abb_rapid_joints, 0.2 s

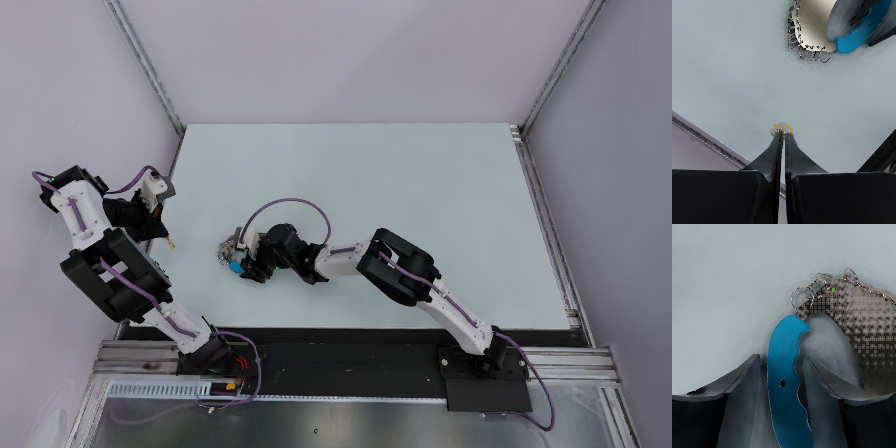R joints 62 141 91 28 -21 -6, 237 282 19, 8 93 -36, 99 -10 -4, 36. L joints 42 97 86 -83 37 95, 268 449 165, 37 -49 -79, -79 -62 2, 1. Camera -171 14 939, 51 2 -86, 2 -100 -2
T_ROB_R: MoveAbsJ [62.3,141.1,91.3,27.5,-20.5,-5.5], vmax, fine, tool0;
T_ROB_R: g_MoveTo 36.1;
T_ROB_L: MoveAbsJ [42.2,97.1,86.2,-82.6,36.7,95.0], vmax, fine, tool0;
T_ROB_L: g_MoveTo 1.5;

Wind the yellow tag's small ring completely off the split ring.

T_ROB_R: MoveAbsJ [64.6,139.4,88.9,28.2,-18.5,-7.0], vmax, fine, tool0;
T_ROB_R: g_MoveTo 35.7;
T_ROB_L: g_MoveTo 0.0;
